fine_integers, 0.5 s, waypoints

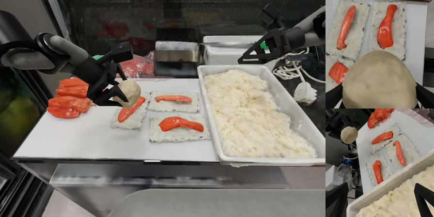R 497 -176 207, -2 90 -44, 74 -28 -61, 87. L 394 160 155, 12 -62 -78, -99 -14 -4, 64. Base. Camera 66 60 444, 69 1 -72, 0 -100 0
49664,-17564,20689,-18780,-8460,-5057,8704,39354,16050,15496,19703,-17457,7366,6442,0,0,0

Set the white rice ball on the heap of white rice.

47794,-13204,20192,-16438,-5383,-4320,8798,43815,4288,17821,14154,-15760,11891,6160,0,0,5
